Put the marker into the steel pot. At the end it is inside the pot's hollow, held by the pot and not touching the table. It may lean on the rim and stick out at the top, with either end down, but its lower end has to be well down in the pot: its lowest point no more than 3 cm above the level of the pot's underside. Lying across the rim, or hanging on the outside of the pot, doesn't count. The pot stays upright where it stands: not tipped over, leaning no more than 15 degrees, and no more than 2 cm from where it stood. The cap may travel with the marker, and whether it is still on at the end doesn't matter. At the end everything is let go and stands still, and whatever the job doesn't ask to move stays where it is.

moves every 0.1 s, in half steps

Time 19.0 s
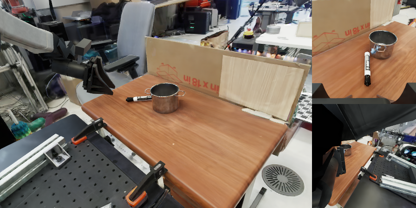C533 R453583406592538502502500400045

R504502494
R502500495
R501500496
hold
hold
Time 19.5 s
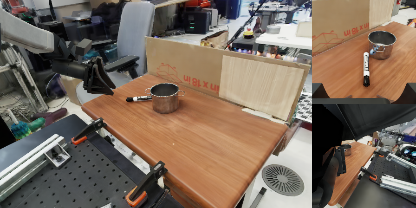C533 R454583406592538501502499400045

hold
R527510497499500490500
R556522495499502479500
R556524484491502480500
R557526469479502478500
R551528476479500478500
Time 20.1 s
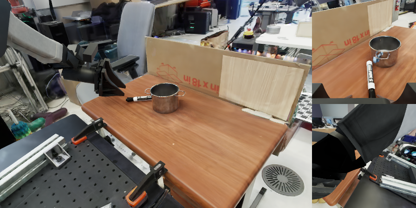C533 R464585408596526503500512401045

R542532475476500479500
R535536468468500482500
R523530469466500489500
R517528471466500495500
R514522480477500495500
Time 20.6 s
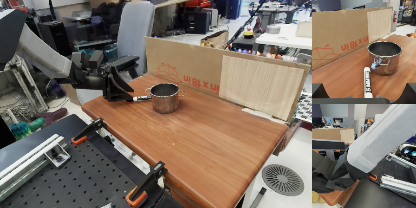C533 R470589406599517501500506400045

R514520486484498497500
R516524484485498499500
R514526485483498500500
R514528486485498499500
R513528489487498500500
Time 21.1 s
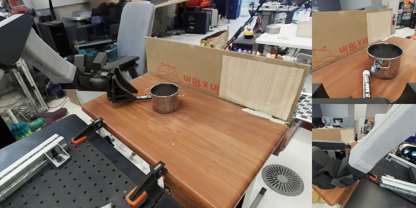C533 R474590406599514500499505400045

R507524491487498500500
R502520493488498502500
R498516494490496501500
R497512497492496501500
R497512497492496503500
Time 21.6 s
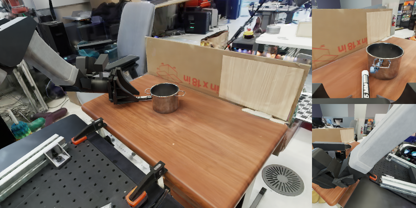C533 R475591405599514499499502400045

R496514495492496503500
R497512497494498502500
R497510499
R499506503
R499502503
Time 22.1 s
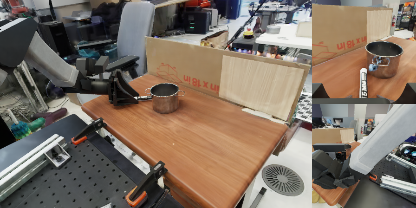C533 R475593404599514499499500400045

hold
hold
R501500502500498500460
R501500502500498500460
R500500500500500500470
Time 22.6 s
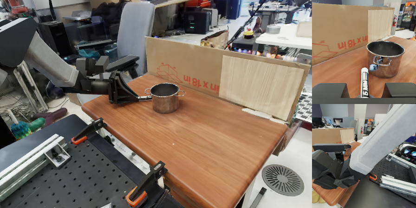C533 R475593404599514500500499400014

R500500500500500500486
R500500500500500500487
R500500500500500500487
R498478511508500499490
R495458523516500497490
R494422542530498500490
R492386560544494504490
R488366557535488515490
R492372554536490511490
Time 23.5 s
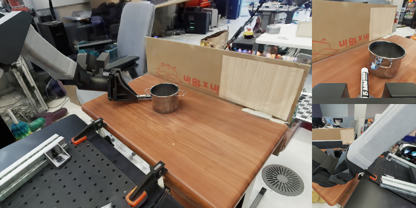C533 R474590405598521502503496400014

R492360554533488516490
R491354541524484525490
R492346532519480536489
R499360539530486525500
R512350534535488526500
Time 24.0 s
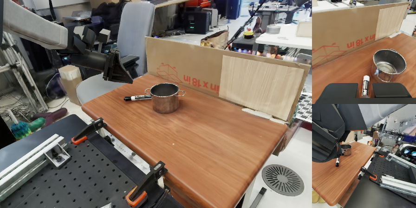C533 R472575407591540508512494401000

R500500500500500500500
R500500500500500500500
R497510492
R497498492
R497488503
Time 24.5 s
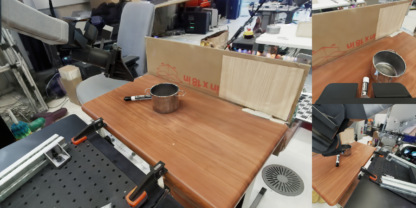C533 R473575407590542508512494401000

R497488503
R492506503504504488540
R490522501507510476540
R490540495505516466537
R487556488501518461516
R491560482496518463500
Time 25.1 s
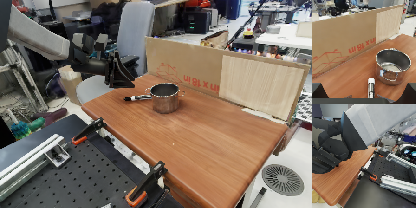C533 R472581410596526507506505400046

R497552473489518470500
R501538474488516477500
R501522478490512482500
R498516484490508489500
R495518487491504493500
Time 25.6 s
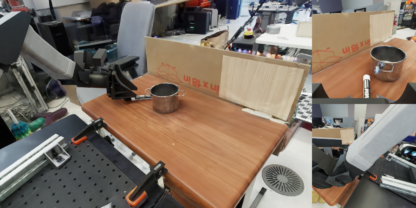C533 R474588408599514501500503400046

R495520491492504496500
R495522491493502498500
R495522493
R497518497
R497514497
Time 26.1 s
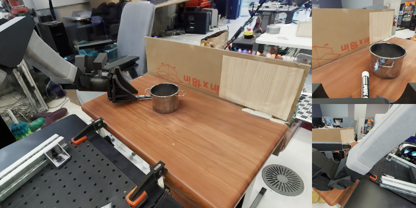C533 R474591407599514500500501400046

R496512495
R496508495
R497504497
R497504497
R497504497
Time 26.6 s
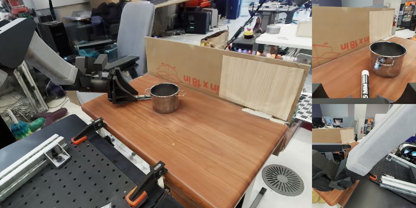C533 R474592407599514500500501400046

R496504495
R497502497
hold
hold
hold
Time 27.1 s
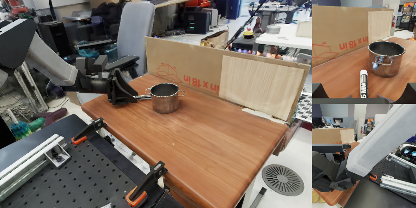C533 R474592406599513499499500400046

hold
hold
hold
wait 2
R500506500
R500510500498500501500
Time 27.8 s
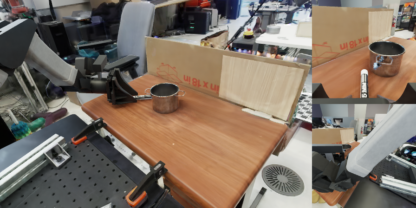C533 R473592406599513499499500400046

R500510500
R500508500
hold
hold
hold
R501500502499500503460
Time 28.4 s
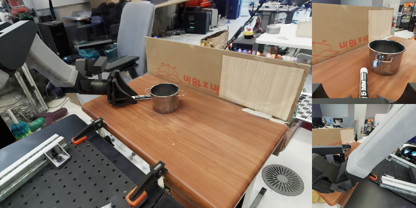C533 R473594406599513499499499400038

R501500502501500502460
R503500501501500502469
R504500501500500500486
R504500501500500500487
R504500501500500500487
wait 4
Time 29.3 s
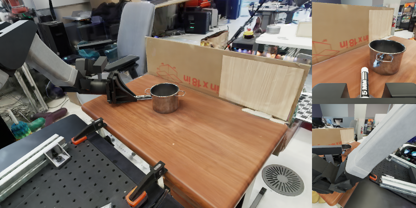C533 R473594406599514499499498400014

R499478509508500499490
R498456518515500499490
R498416530524496502490
R499376545534492507490
R497354539528486518490
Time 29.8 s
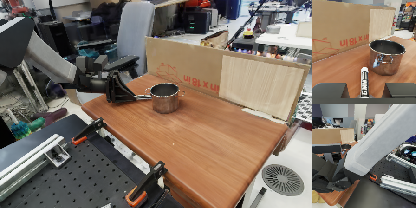C533 R472592406598518500501494400014

R500360542533488514490
R498356537530486519490
R501360521518482527490
R505360509513480536490
R520344510520480539490
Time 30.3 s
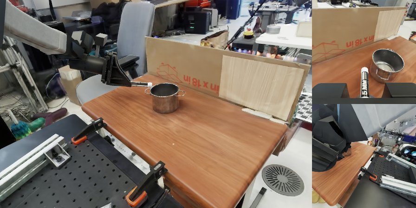C533 R470577406593537507512488402014

R519362517529486528490
R517364513527484529490
R518376491516478534490
R528378477510474541490
R542378464510476541490
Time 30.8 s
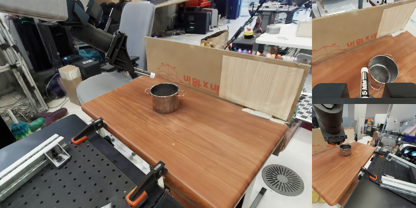C533 R476563402579559513522491403014

R548384455512476540490
R525406474514478527490
R517430477513478525490
R515446471507478527490
R511450471507478525490
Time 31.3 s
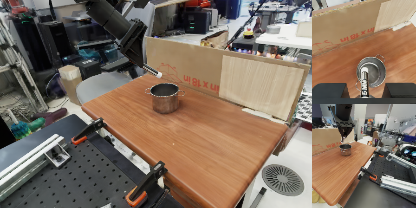C533 R483556393562576517533495406014

R522458477509482520490
R518478479506486517490
R511486488505486515490
R506492494505488513490
R506496494504490511490
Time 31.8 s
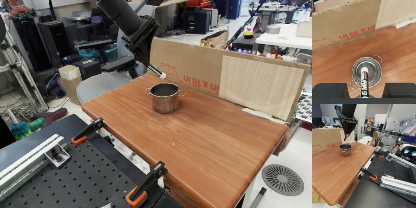C533 R487555389552582522539500408014

R507496491503492509490
R509492490503494509490
R509492490503494509490
R511490494505496507490
R507486495504498505490
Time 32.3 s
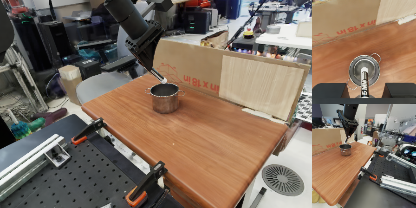C533 R489558386547586522542501409014

R504482499
R503480501
R504480501
R504480499
R504482499
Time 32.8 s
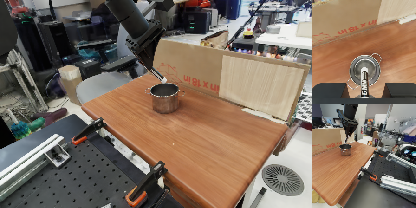C533 R489557387546586523542502409014

R503488497
R501492497
R499494498
R499494498
R499494498
R499494498
R499494498
R499494498
R499494498
R499494498
R499494498
R499494498
R500524500498500501490
R503554501495500504490
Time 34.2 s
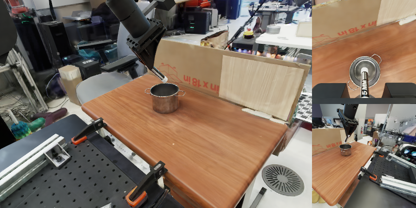C533 R490558387546586524542503409014

R501550497493500505490
R505558502492500507490
R512566509492500507490
R515578514492500507490
R516584516492500507490
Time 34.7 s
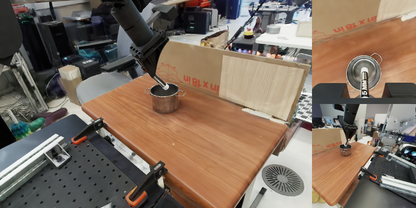C533 R490564387544587521542501409014

R514566514494498506490
R511552513495498504490
R514544514
R514544514
R513548512
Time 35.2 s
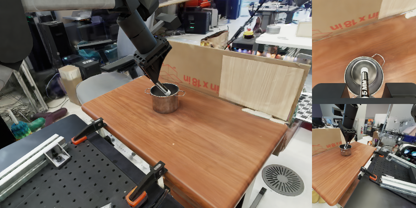C533 R492569388543588521542500409014

R510552511495500504490
R510554509496500506490
R510556509494500506490
R507548508496500506490
R507538508
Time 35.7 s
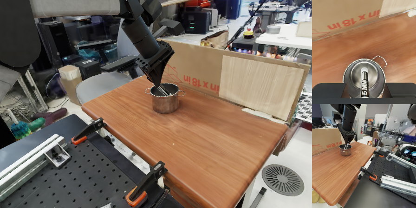C533 R493573389542589520542500409014

R503532508
R503532508
R502534506
R501536504
R501532502
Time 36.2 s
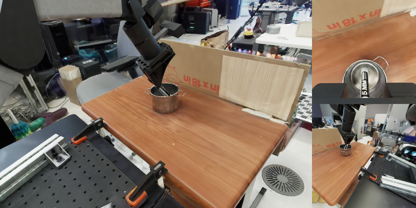C533 R493575389541589519542500409014

R500520500
R501506502
R501496502
R501494502
hold
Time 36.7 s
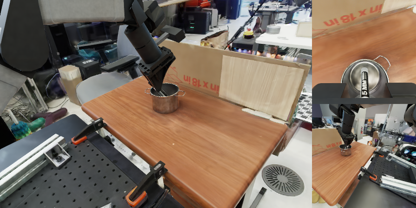C533 R493577389540590518542499409014

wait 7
R500496500499500498520
R500498500499500498520
R501498502500500500518
hold
hold
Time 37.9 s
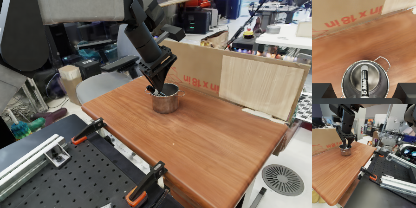C533 R494576390541589519542500409033

hold
R497504499
R499480498503500497500
R500456500506500494500
R493420492511500490500
R484384484514500486500
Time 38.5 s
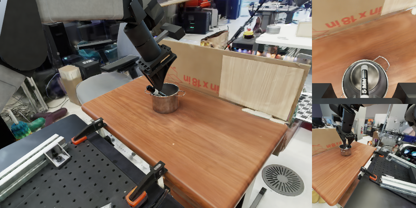C533 R493574389541589520542500409033

R469362466514500486500
R457360451513500489500
R464410458508500493500
R476460475
R486500486
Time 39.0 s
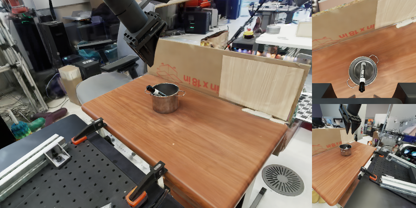C533 R489553384547584527543505410033

R490516491
R491510493
R492506494
R494500494
R497490497
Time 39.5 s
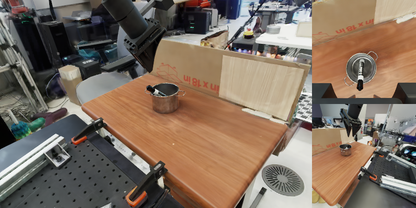C533 R488556383546585525543504410033

R499486498
R500486500
R500488500
R502494499
hold
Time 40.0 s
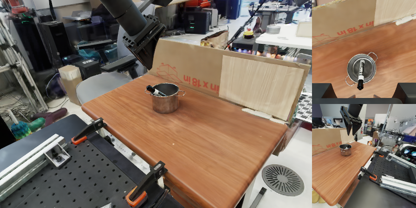C533 R488554383547585526543505410033

hold
hold
hold
hold
hold
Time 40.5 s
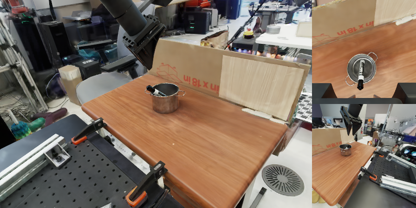C533 R488554383547585526543505410033

hold
hold
hold
hold
hold
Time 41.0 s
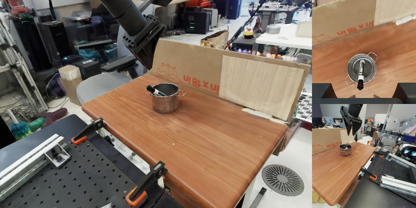C533 R488554383547584526543505410033

hold
hold
hold
hold
hold
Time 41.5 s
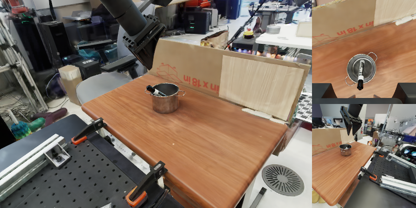C533 R488554382547584526542504410033

done
